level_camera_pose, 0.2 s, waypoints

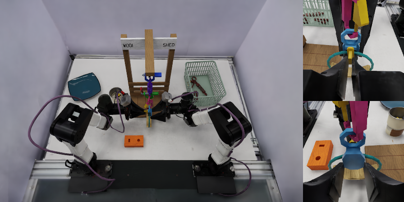R 15 839 423, -100 9 -2, -2 6 100, 33. L -33 817 422, 100 -1 6, 6 -9 -99, 6. Camera 956, 1 86 51, 100 -1 0
R504710356400509498498506600033 L492704356600499506506491401006

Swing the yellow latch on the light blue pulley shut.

R504710355400509498499505600000 L491706355600500510510495401000
